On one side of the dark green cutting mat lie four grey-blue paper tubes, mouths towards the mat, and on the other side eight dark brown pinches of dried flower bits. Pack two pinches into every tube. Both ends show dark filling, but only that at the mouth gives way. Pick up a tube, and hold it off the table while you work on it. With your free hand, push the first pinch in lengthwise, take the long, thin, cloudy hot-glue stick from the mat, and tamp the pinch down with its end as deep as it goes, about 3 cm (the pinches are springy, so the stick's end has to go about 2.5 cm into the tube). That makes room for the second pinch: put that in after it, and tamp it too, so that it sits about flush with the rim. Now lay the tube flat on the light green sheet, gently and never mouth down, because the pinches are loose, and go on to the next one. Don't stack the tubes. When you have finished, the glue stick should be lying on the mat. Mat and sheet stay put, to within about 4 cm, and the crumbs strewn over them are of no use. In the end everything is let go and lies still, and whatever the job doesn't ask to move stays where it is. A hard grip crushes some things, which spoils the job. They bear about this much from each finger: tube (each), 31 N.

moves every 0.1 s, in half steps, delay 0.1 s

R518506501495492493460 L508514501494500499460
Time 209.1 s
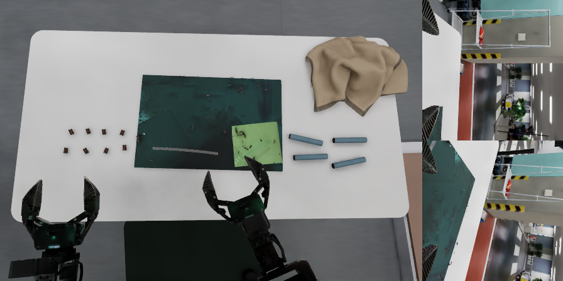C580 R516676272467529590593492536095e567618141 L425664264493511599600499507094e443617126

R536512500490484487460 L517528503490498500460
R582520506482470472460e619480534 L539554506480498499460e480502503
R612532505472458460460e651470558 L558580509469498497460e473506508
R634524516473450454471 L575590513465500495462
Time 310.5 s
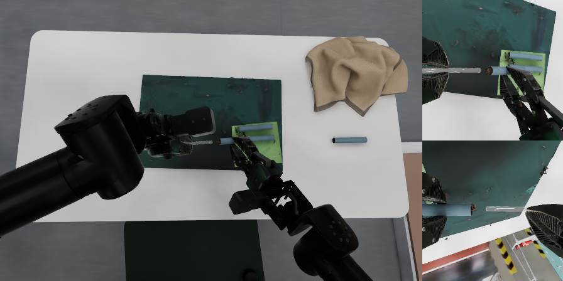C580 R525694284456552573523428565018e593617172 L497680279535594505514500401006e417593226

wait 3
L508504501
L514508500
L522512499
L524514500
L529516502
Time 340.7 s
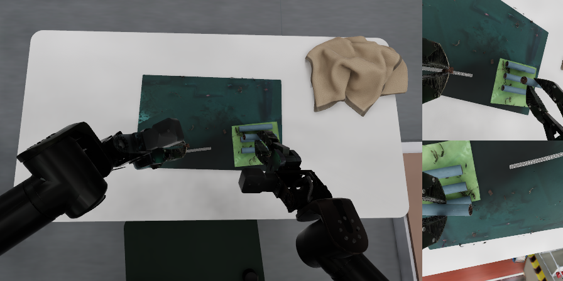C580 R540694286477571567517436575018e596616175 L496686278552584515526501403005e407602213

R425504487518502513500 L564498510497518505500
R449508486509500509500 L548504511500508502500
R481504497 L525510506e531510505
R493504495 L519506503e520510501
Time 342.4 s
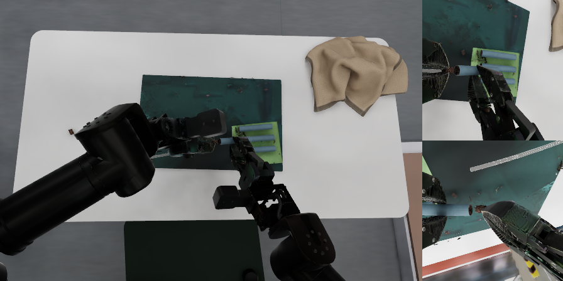C580 R526694284472560575523428565018e587621170 L513687281551586507515500401005e423602222

L518510499
L518510499
L510506498
L504504497
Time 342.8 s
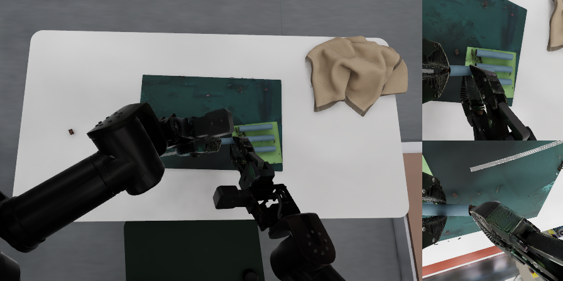C580 R526694284473560575523428565018e587621170 L516688282551586508515500401005e427602223

hold
hold
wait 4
L502500498500500500517
L500500498500500500517
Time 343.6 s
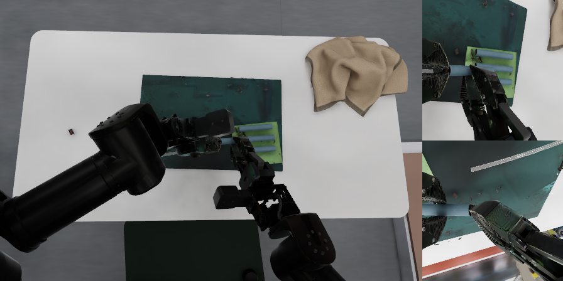C580 R526694284473560575523428566018e587621170 L516689281551586508515500401008e427602223

L500498498500500500514
L500498498500500500506
L494498499
L486496500
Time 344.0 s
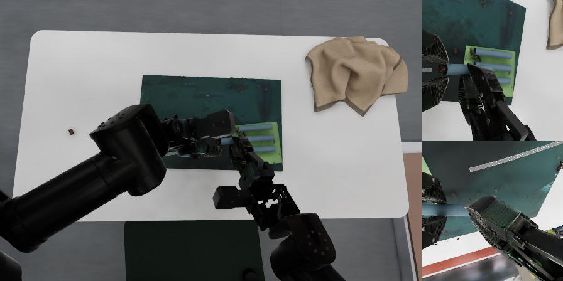C580 R525694284472560575523428566018e587621170 L516688281551586507514500401021e426602223

L471492498
L459488498
L445498498500500498500
L439508497501500494500
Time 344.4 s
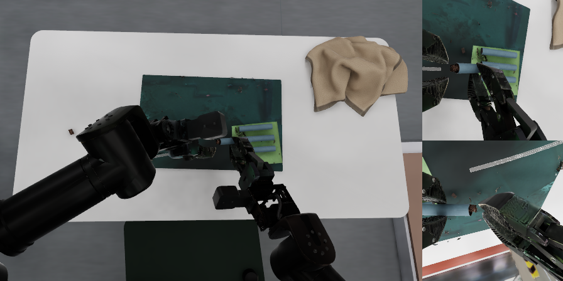C580 R526694284472560575523428566018e587621170 L510687280552585507513500401021e420603220

L433540496502498486500
L436562494503498479500
L434580492501496480500
L441580495501498480500
